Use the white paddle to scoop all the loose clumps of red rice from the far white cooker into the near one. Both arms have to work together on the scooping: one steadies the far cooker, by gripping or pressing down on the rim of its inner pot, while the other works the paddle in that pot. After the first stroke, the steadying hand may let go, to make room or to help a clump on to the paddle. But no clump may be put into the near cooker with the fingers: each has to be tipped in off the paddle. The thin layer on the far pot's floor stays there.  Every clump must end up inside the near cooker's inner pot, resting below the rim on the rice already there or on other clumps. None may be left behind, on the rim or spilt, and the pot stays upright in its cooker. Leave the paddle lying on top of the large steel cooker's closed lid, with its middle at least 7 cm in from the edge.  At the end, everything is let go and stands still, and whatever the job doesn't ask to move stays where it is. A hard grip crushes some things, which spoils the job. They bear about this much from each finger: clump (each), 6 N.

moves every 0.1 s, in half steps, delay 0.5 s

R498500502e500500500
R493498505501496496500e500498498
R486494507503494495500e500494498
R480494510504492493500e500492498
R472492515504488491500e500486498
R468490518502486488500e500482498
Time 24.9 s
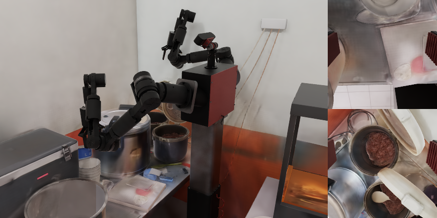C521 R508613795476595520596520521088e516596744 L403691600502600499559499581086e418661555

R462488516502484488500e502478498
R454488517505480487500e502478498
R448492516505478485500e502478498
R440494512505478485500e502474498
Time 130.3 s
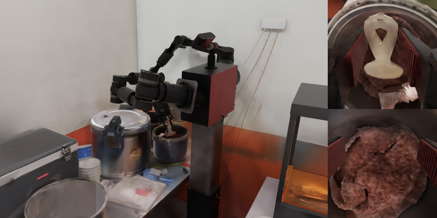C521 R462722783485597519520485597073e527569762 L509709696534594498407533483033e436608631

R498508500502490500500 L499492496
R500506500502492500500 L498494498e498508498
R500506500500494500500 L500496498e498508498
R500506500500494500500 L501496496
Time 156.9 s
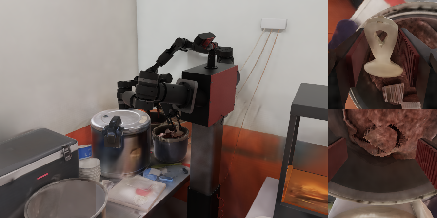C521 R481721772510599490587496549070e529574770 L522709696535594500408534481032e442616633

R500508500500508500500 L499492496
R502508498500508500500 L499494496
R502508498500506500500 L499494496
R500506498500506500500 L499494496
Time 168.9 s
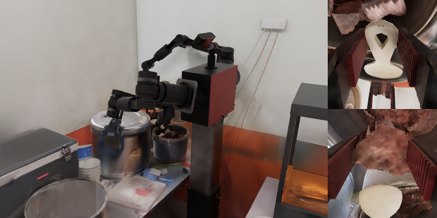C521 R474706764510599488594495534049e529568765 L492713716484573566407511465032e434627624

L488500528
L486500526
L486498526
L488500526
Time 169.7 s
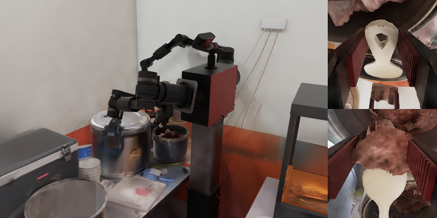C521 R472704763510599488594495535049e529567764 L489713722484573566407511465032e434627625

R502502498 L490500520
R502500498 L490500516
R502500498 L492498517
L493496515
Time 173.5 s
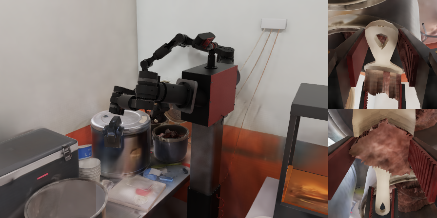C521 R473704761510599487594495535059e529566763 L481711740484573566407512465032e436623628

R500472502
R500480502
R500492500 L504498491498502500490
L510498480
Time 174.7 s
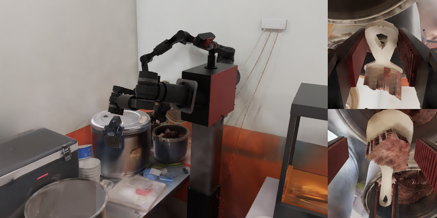C521 R472695760509599487594496535068e531561763 L485711734486575565406511467032e435622627

L511496476
R500500502 L511498476498502500490
L514498474496504499490
L513496478
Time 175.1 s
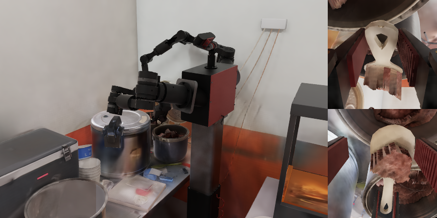C521 R472695760509599487594496535068e531561763 L488710730488576564405511470032e433622626

R502500500500498500500 L510496480
R502502502 L511496476498504500490
R502502502500498500500 L514496474
R502500502 L511496476496502499490
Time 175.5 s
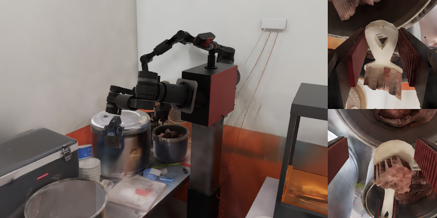C521 R472695760509599487594496535068e531561763 L490709724490577563405511472032e432621625

R502500502500496500500 L514496474496504499490
R502500502 L514498474
L511498478498502500490
R502500502 L512498480496504499490
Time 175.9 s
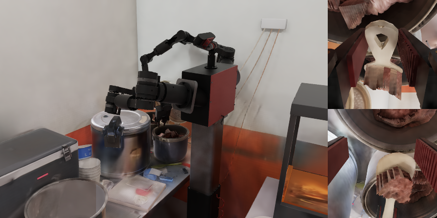C521 R473695761510599487593496535068e531561763 L493709720492578562404511474032e431621625

R503500505500496500500 L515498479496506499490e493508492
R503500505 L516498475496508499490e494510491
R504500503500496498500 L516500475495506497490
R504500503 L515500477494506499490
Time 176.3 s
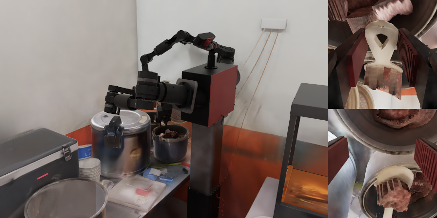C521 R473695761510599488593496537068e531561763 L496708714494580560404511475032e430620624

R501502504 L512498480496506499490
R504502503500496500500 L514500481494508499490
R504500503 L517502479492510500490
R503500505500496500500 L519504479492512500490
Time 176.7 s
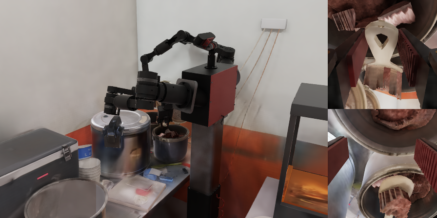C521 R473695762510599488592495538068e531561763 L499708710497581558403511479032e429621623

R503500505 L521502480492512498490e498504498
R504500503500496500500 L516502483492510498490e499510496
R504500503 L516504483492510498490
R503502505498496498500 L518504481492510498490
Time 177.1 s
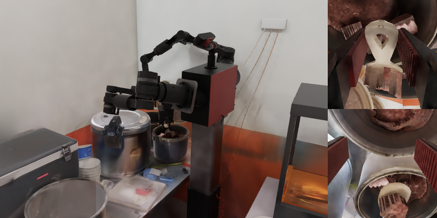C521 R474695763511599488591495540068e531561763 L501708705500584554402510484032e428620623

R503502505 L521504478490512500490
R503502505500496500500 L519502477490512500490
R504500503 L515502485492510498490
R504500503500496500500 L515504485492512500490e504504501
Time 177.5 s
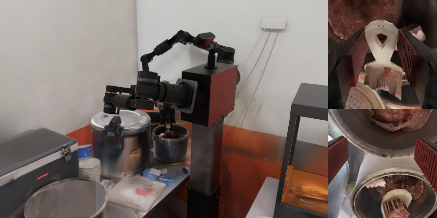C521 R475695764512599489590494542068e532561764 L506709701505587549401510493032e427620623

R503500505 L516506481490514500490e507502504
R505500507500496498500 L519506477488514499490
R503500505 L513504484490510500490
R503500507500494500500 L509506488485516501490
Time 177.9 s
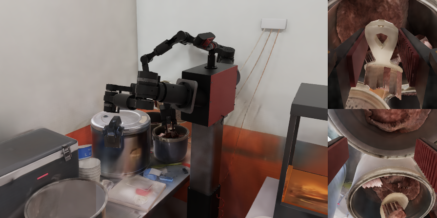C521 R476695765513599489589494545068e531562764 L509710696509590542400510500032e428618623

R507502508500492498500 L507514485479522504490
R510510512500488498500 L506510493476516505490
R511518515498484498500 L504504499478510506490
R511520517499486496500 L506500501481508504490
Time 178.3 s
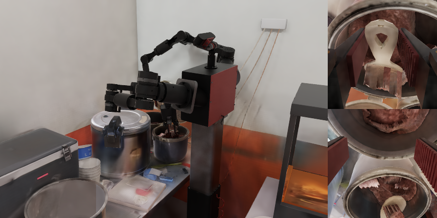C521 R476695766513598489588493547068e532562765 L512711692513593534401510510032e429617625

R509522516501488496500 L505496503483506505490
R509524514500486498500 L505494505485502505490
R511524515498484498500 L505494507487500503490
R511524515498486498500 L505494505487502503490
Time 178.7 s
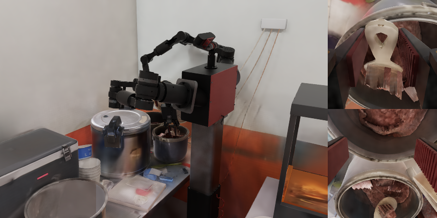C521 R478696768515598490584492553068e531563765 L513714690513597518403509522032e434614629

R509522514501488496500 L505494505487502505490
R509522514501488496500 L505494505489500504490
R509524514498486498500 L504496503493500503490
R511524515498486498500 L502498502493500503490
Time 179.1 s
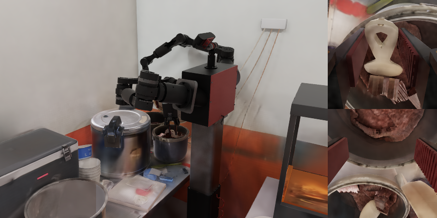C521 R480701771518598491578491562068e530567766 L513713690511599506404509525032e443611634

R509524514500486498500 L504498503491500502490
R509522514501486496500 L504496503493500503490
R510522512501486496500 L502494500
R510524512498486498500 L500494498e504482503
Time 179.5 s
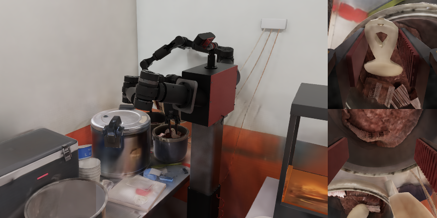C521 R482705774521597493571489569068e528571766 L514712691508600497404508525032e451610638

R510526512498486498500 L499492496e498480502
R509526514501486496500 L497492495
R510522512501486496500 L496494497
R509522508500486498500 L497490495
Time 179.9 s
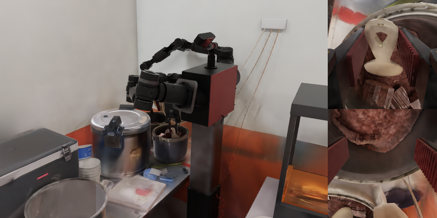C521 R484710777524597495564488576068e527575766 L514712692506600493404508525032e456610639

R507522504498488498500 L497486493
R506520501498488498500 L497484493
R505520503500488498500 L495486493
R504518503500488498500 L495488493
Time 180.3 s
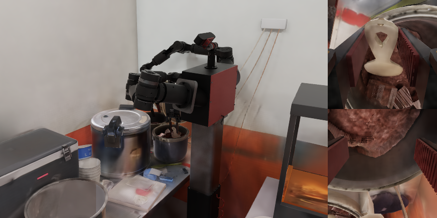C521 R486715780526596498555487582068e526579766 L515710691506599492404508526032e456607639

R504516503500490498500 L497490493e496482499
R504512501500494498500 L499492496e500482502
R504512501498494498500 L496492497
R502512500498492498500 L497492495
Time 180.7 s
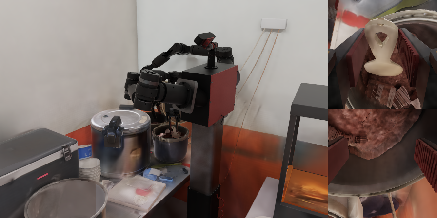C521 R488719781528596500547486587068e525582766 L514708689506600492404508526032e454606639

R502512500500494498500 L499492496
R502510500500494500500 L499492496
R504510501500494500500 L498492498
R504508501500494498500 L498494498
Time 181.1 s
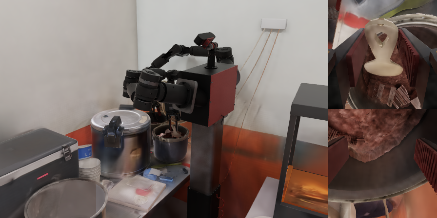C521 R488722781529596502541486590068e524585765 L514705688506600492404508526032e453603639

R502506500 L498496498
R502506500500496500500 L498496498
R502506500 L498496498
R502506500498496500500 L498496498e502486500
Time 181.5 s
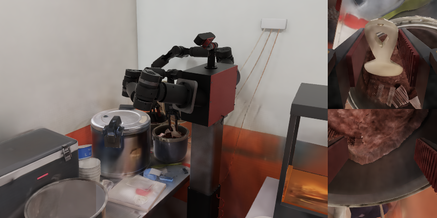C521 R489724782530595503537486592068e523587764 L513704687506600492404508526032e452602639

R500506500 L498496498e502484500
R502506500500496498500 L498496500
R502504500 L498496500
R500506500 L498496498
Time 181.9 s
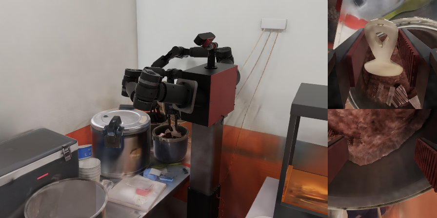C521 R489725781530595504535485593068e523588764 L513703687506600492404508526032e451601638

R500506500500496500500 L500496498
R502506500 L500496498
R502504500500496500500 L498496498
R502504500 L498496498
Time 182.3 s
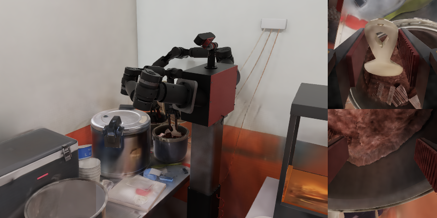C521 R489726782531595504532485594068e523589764 L513702686506600492404508526032e451599638

R500504500500496498500
hold
hold
hold
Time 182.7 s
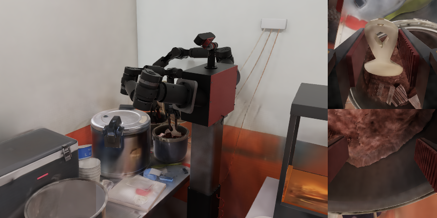C521 R489727782531595505531485594068e523589763 L513702686506600492404508526032e450599638

hold
hold
R506512499500500500492 L501502506511494496490
R511522498500500500492 L501506513522488494490
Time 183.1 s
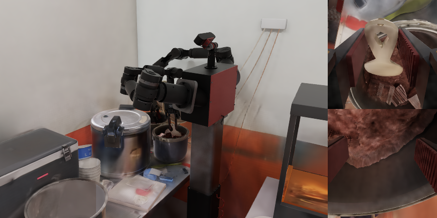C521 R489728782531595505529485595068e522590763 L513701686506600492404508526032e449598638

R511518498498500500494 L498506510519494496490
R511520498 L496506507519494496490
R513524499 L499506512526488493490
R511518498 L498506508519492496490
R507518497 L498508510522492494490
R507522497 L501508516530488492490
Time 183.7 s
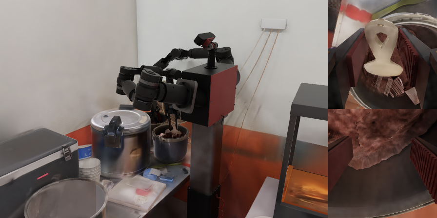C521 R490730781531595505528485595059e522591763 L514701687509600502403508521032e444598636

R509522498 L493510515528488496490
R506520499 L486512519521488498490
R504516499 L486510519518488500490e482540486
R502512498 L484510517514490501490e490540490
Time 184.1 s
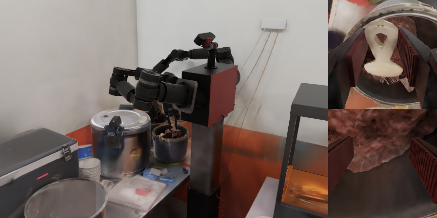C521 R492734781531595505528486595059e522593763 L514702690512598518402509515032e436598631

R500510500 L482510517510490502490
R500510500 L481510521510488502490
R502508500 L481508521510488502490
R500506498 L487508516508490502490
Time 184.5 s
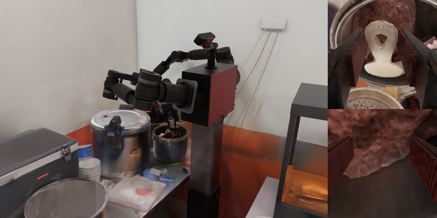C521 R494738781532595505528486595059e522595764 L512704694512592537401510506032e429602628

R500506500 L486508518508490502490e501534494
R500508500 L484510519510490502490e502540492
R500508500 L484512519510488502490
R500508500 L484508519510488502490
